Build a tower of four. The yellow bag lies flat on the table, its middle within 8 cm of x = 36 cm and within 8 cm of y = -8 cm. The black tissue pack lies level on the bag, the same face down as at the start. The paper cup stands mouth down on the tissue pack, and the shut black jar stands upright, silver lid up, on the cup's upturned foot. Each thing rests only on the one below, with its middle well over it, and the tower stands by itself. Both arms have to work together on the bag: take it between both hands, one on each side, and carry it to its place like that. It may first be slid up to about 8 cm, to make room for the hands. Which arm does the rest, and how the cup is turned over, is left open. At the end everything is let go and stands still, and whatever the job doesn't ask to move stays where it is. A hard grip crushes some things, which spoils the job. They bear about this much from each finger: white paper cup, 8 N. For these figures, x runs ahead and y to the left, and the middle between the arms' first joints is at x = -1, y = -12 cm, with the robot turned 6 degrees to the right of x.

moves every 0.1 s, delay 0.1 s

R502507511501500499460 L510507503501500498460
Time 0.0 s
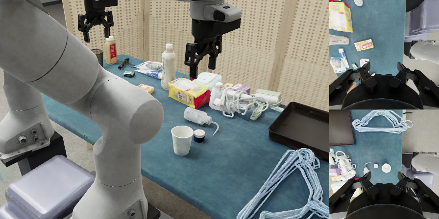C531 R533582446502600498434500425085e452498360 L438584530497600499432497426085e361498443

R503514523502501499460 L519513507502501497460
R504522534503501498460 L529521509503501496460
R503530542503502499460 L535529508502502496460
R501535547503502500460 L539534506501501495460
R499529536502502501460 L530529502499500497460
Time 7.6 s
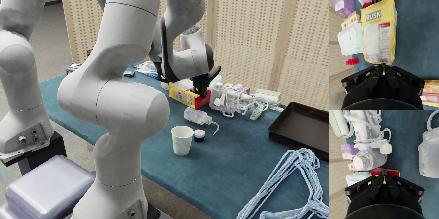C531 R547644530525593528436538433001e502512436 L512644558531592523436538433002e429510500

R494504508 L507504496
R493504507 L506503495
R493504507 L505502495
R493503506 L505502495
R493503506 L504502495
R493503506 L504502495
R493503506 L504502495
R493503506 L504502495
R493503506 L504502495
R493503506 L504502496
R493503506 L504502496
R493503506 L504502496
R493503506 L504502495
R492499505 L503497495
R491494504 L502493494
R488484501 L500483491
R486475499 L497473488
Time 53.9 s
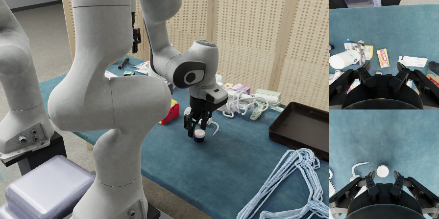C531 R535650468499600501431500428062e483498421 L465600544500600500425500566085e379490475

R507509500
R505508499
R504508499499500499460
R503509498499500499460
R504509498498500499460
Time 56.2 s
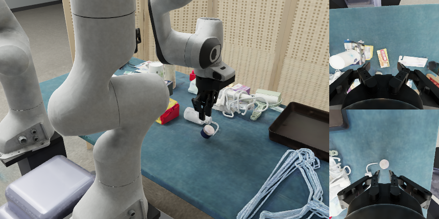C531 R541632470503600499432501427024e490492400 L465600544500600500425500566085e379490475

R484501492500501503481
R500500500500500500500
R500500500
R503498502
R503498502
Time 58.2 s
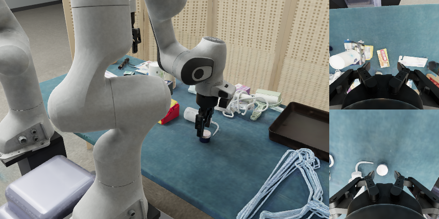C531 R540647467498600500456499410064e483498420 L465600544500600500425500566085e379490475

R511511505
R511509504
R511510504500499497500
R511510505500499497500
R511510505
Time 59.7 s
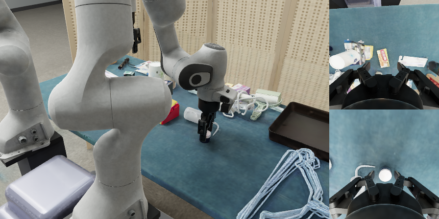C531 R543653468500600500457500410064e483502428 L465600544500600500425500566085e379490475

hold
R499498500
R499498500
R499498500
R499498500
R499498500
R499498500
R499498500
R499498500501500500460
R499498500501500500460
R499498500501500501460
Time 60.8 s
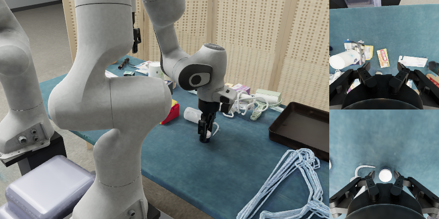C531 R543653468501600500457500410054e483502429 L465600544500600500425500566085e379490475

R498499500501500501460
R498499499500500501462
R498499499500500501462
R498499499500500501462
R498499499
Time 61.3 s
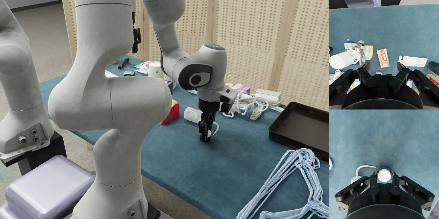C531 R543653468501600500457500410038e483502428 L465600544500600500425500566085e379490475

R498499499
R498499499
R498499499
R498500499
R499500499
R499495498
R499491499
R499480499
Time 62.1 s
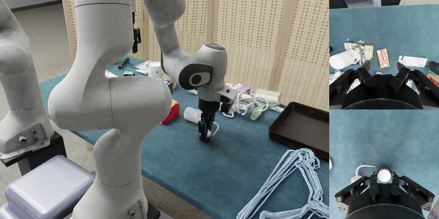C531 R543652468500600500456500410038e483501427 L465600544500600500425500566085e379490475

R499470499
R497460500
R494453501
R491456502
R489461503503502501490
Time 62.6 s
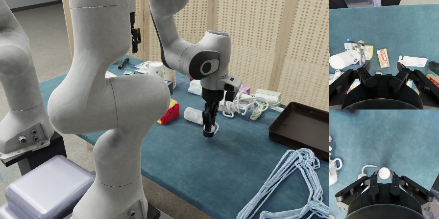C531 R546640467502600498458499409031e484496415 L465600544500600500425500566085e379490475

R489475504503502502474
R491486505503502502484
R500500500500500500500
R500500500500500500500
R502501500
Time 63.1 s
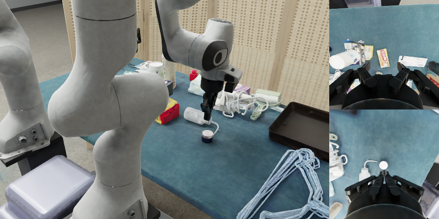C531 R542633467497600502457500410001e493492397 L465600544500600500425500566085e379490475

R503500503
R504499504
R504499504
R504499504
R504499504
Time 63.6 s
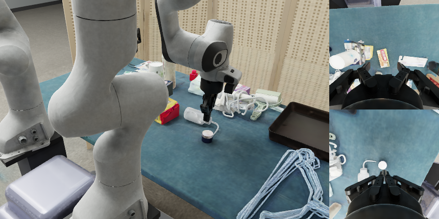C531 R542633466496600501457499410001e493492397 L465600544500600500425500566085e379490475

R506500504499497497540
R507502504499495497540
R510506504499491496540
R513509504499489495540
R516512503498487493534
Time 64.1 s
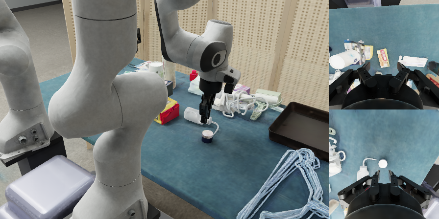C531 R541634467494600503463500407034e492492398 L465600544500600500425500566085e379490475

R519514502496486492522
R518519502495488492509
R518524502495490492500
R517530499495494492500
R516533497495497493500
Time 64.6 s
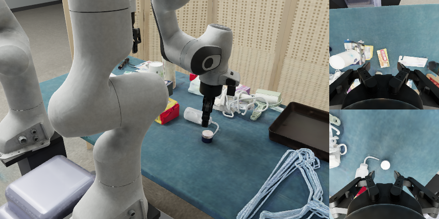C531 R542638469496600503478503403062e486494409 L465600544500600500425500566085e379490475

R515532496495499495500
R513524497496499496500
R513521499497500496500
R511518501498500497500
R510518501499500497500
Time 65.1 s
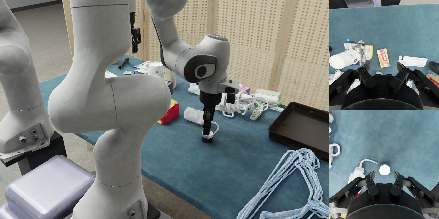C531 R543645468499600501480501402062e483498420 L465600544500600500425500566085e379490475

R509518501498500497500
R509517500498500497500
R509517500498501497500
R509518500498501497500
R509518500498500498500
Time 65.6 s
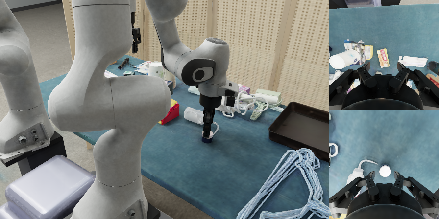C531 R544648468500600501480501402062e483499424 L465600544500600500425500566085e379490475

R509516499498500498500
R509513500498500498500
R508511500498501497500
R507510500498501497500
R507510500498501498500
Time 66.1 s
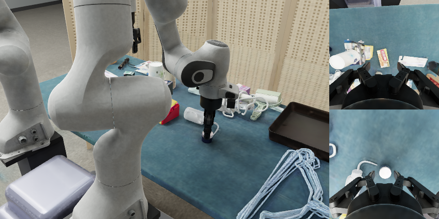C531 R544650468500600501480501402062e483501426 L465600544500600500425500566085e379490475

R506510500
R505508500
R504504500
R502501500
hold
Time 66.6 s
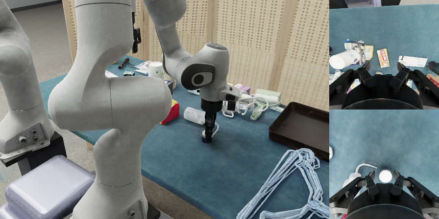C531 R546653468502600499480499402062e483503430 L465600544500600500425500566085e379490475

R499497501
R498497501
R498497500
R498497500
R498497500
R498497500
R498497500
R498497500
R496497499501500501494
R494497498502500501494
R492497496501500502495
R490498494501500502500
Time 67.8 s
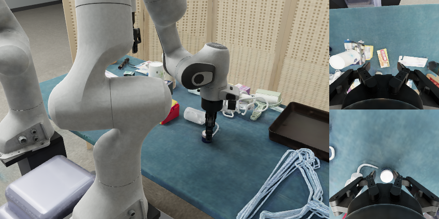C531 R546652469502600500480500402056e483503430 L465600544500600500425500566085e379490475

R491499493
R492500493
R494500494
R495500495
R496500495
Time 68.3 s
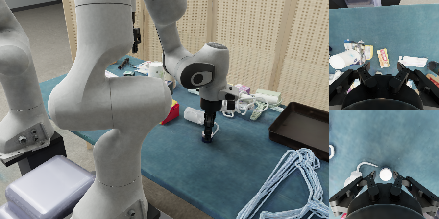C531 R545652468501600500480501402056e483502428 L465600544500600500425500566085e379490475

R496500495
R496500496
R497500497
hold
hold
hold
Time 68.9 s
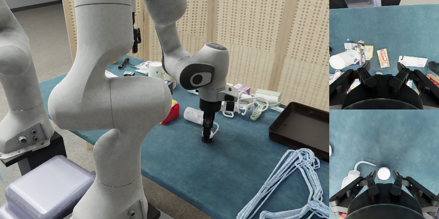C531 R544652467500600500479500402056e484501427 L465600544500600500425500566085e379490475

hold
hold
R501500500500500500477
R501500500500500500477
R501500500500500500478
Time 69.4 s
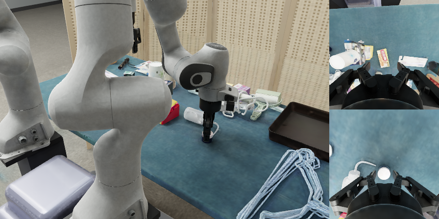C531 R544652467500600501479501402047e484501427 L465600544500600500425500566085e379490475

R501500500500500500494
R500499499499499500495
R500499499499499500495
R500499499499499500495
hold
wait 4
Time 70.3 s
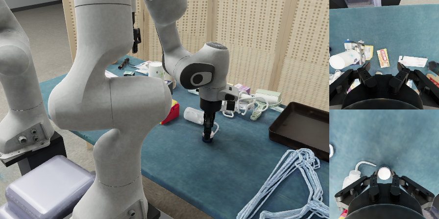C531 R544651467500600501480501402038e484501427 L465600544500600500425500566085e379490475

hold
hold
hold
hold
hold
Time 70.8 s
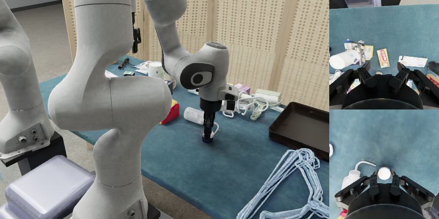C531 R544651467500600500481500402038e483501427 L465600544500600500425500566085e379490475

hold
hold
hold
R500498501
R500496501
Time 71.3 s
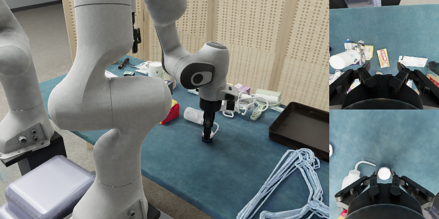C531 R544651467500600500480500402038e483501426 L465600544500600500425500566085e379490475

R500493501
R500490501
R499490500
R498491500
R498494499
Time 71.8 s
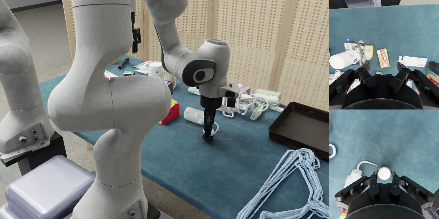C531 R544648467500600500480500402038e483500424 L465600544500600500425500566085e379490475

R498497499
hold
hold
hold
hold
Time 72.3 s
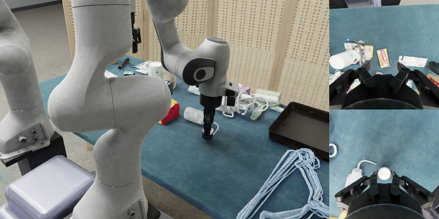C531 R544647467499600500480500402038e483498422 L465600544500600500425500566085e379490475

hold
R500492502500502500490
R499485503
R496473506501505500490
R492465508502506501490
R486458511503507502490
R481455514504508503490
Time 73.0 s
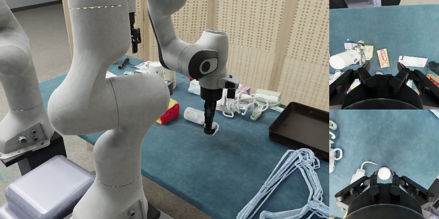C531 R545640467503600497476498403038e484496414 L465600544500600500425500566085e379490475

R474452521505511504490
R470448527506513506490
R470443532506514505490
R475439534505515502490
R480437535503515500490
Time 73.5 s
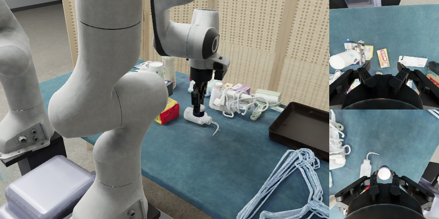C531 R534625474499600499462498407038e496492389 L465600544500600500425500566085e379490475

R482438534501516499490e493499482
R483440532500516498490e489498491
R482441532499516498490
R479442532499516499490
R476443533500516501490
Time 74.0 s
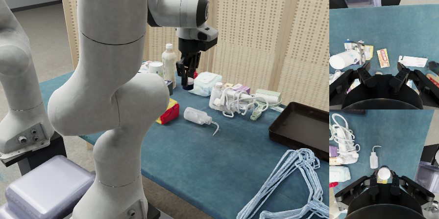C531 R524604485501600500445501417038e496492380 L465599544500600500425500566085e379490475

R472449535500514502490
R469456537500512502490
R465472540500508502490
R462485542499505502490
R467497538498503501490
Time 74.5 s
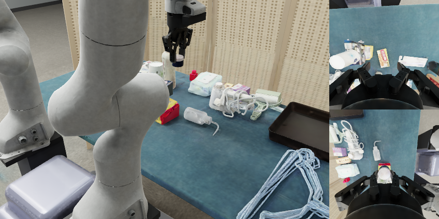C531 R514588496501600502433502426038e494492381 L465599544500600500425500566085e379490475

R468504540497502500490
R469507543497502500490
R470507543
R472507542
R475508539
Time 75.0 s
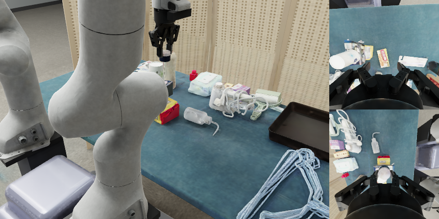C531 R503588505500600501431501427038e490491390 L465599544500600500425500566085e379490475

R478508535
R481508532
R483507529
R485508525
R487510523
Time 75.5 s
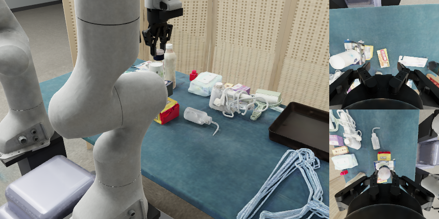C531 R498589512501600500431501427038e485491397 L465599544500600500425500566085e379490475

R488512521
R488513520
R488514520
R489513519
R489510518
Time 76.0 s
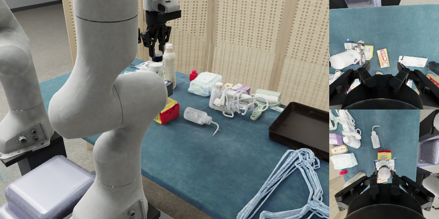C531 R497591513501600500431501428038e483491400 L465600544500600500425500566085e379490475

R490508517
R490506516
R490506516
R490505516
R493506514
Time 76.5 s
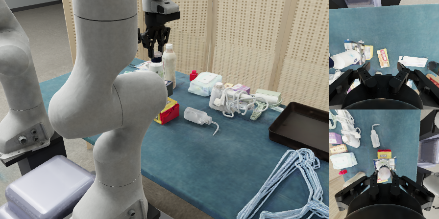C531 R496592515501600500430501428038e482491401 L465600544500600500425500566085e379490475

R497506510
R501505506
R503503502
R503500499
R502498497
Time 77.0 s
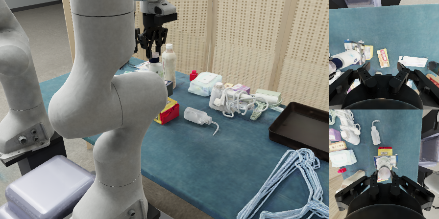C531 R494595518501600500431500428038e479492406 L465600544500600500425500566085e379490475

R500497497
R498497497
R497497497
R497497497
R497497497
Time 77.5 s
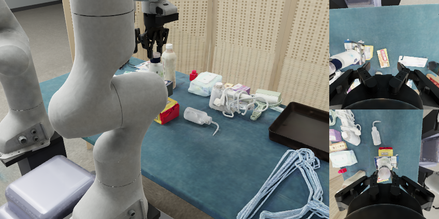C531 R495595518501600500431500428038e479492406 L465600544500600500425500566085e379490475

R498497497
R498498497
R499500496
R499501496
R499502496
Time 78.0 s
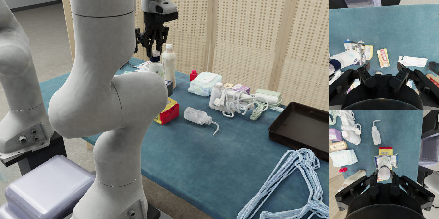C531 R494593519500600501431501428038e480492405 L465600544500600500425500566085e379490475

R499503496
R499502497
R500501498
hold
hold
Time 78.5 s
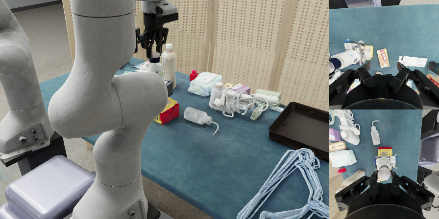C531 R494594518500600500431500428038e480492405 L465600544500600500425500566085e379490475

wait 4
R501502500
R502503500
R503505500
R504506500
R504505501
R504504502
R504503503
R504503503
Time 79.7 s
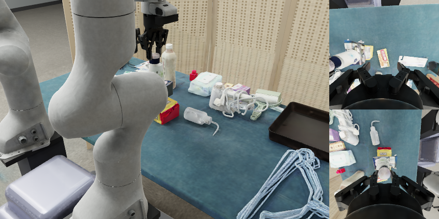C531 R494595517500600499431499428038e480492405 L465600544500600500425500566085e379490475

R504502503
R503502503
R502502502
R501502502
R501502502
R501502502
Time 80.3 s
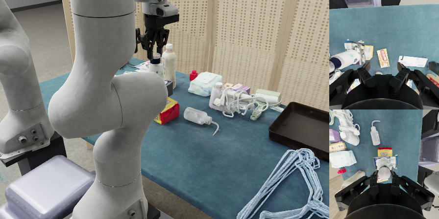C531 R495595517500600500431500428038e480492405 L465600544500600500425500566085e379490475

R501502501
R501502501
R501501501
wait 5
R500500501
hold
R500501501500500500540
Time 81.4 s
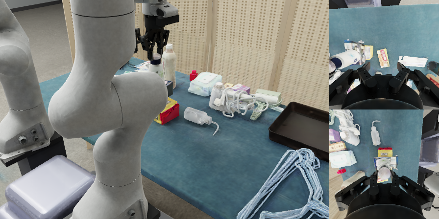C531 R495596517500600500431500428038e480492405 L465600544500600500425500566085e379490475

R500501501500500500540
R500501501500500500540
R500501501499500500528
R500501501499500500516
hold
